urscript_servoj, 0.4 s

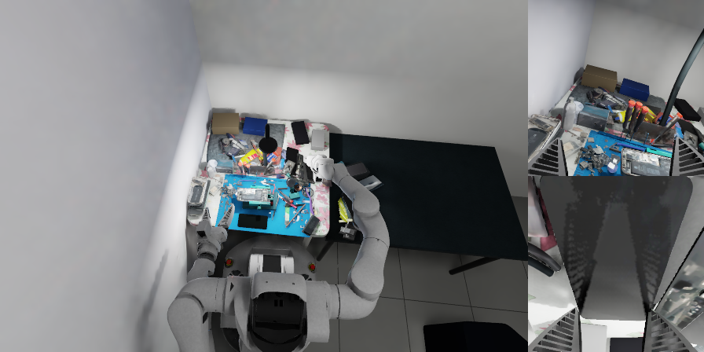R joints 2 -26 -104 -49 -74 20 18, 787 -190 28, 65 6 -76, -10 99 -2, 64. L joints 137 -13 -6 -167 -13 33 -9, 374 235 243, 93 -4 -35, 6 -96 27, 104. Camera -100 38 1399, 48 2 -87, 5 -100 1
servoj([0.0332, -0.4492, -1.8163, -0.8574, -1.2853, 0.3475, 0.3209]) # right
rq_move(120) # right
servoj([2.3988, -0.2245, -0.1068, -2.9185, -0.2291, 0.5765, -0.1531]) # left
rq_move(34) # left

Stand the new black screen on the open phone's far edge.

servoj([0.0667, -0.5012, -1.7965, -0.9486, -1.2479, 0.3692, 0.3831]) # right
rq_move(129) # right
servoj([2.2079, -0.0219, -0.0217, -2.8515, -0.1558, 0.6781, -0.0262]) # left
rq_move(67) # left
